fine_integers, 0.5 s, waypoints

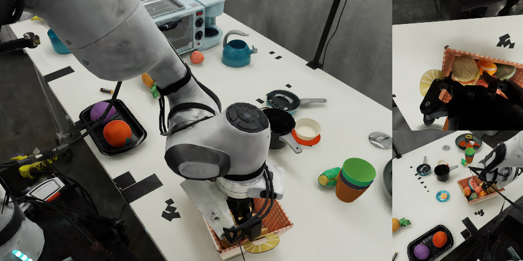R 387 -327 69, 1 0 -100, 22 98 0, 87. Camera 56 -538 770, 50 49 -71, 70 -71 0
38715,-32687,6931,3456,31146,-15,8740

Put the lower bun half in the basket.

40008,-31281,15447,3460,31159,-32,8674
